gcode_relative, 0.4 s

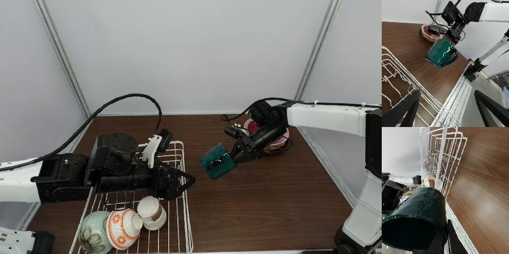R 251 -119 169, -28 80 -54, 28 -47 -84, 5. L 138 40 250, 38 -80 -46, -68 -58 45, 93. Camera -170 11 657, 77 0 -63, -1 -100 -1

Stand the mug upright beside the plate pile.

T1 G91 G1 X11.9 Y-31.4 Z-17.1 A-7.8 B-5.2 C4.1 S0.0
T2 G91 G1 X1.5 Y4.7 Z-12.9 A7.5 B3.7 C0.7 S93.2
